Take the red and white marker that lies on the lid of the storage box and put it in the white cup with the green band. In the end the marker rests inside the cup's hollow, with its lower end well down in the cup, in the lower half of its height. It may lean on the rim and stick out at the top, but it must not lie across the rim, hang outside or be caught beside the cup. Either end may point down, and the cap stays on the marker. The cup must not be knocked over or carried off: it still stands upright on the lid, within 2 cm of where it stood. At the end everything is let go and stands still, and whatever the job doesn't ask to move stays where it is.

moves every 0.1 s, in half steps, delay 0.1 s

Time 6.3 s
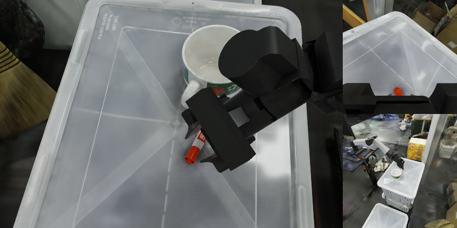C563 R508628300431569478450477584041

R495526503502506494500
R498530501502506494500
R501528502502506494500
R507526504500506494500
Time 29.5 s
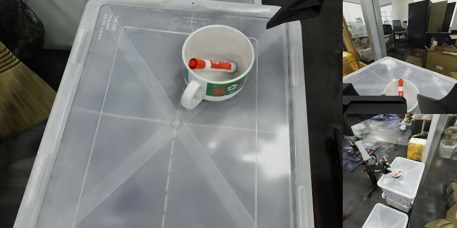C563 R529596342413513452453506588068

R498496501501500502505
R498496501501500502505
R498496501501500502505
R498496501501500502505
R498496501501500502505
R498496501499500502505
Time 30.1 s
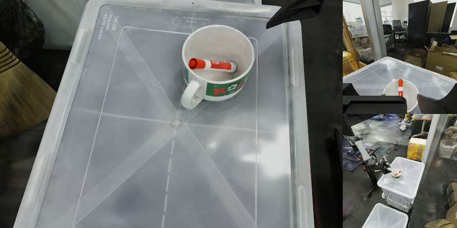C563 R529596342413513452453506588068

done
